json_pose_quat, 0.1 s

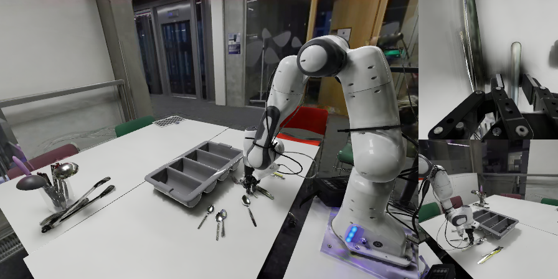R 428 -48 14, 0 -1 -100, 35 94 0, 30. Camera 74 717 689, 56 -71 -42, -80 -60 -6
{"arm": {"position": [0.428, -0.048, 0.014], "rotation": [0.001, 0.180, 0.984, -0.003], "gripper": 0.030}}

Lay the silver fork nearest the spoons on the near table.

{"arm": {"position": [0.429, -0.045, 0.009], "rotation": [0.001, 0.176, 0.984, 0.000]}}
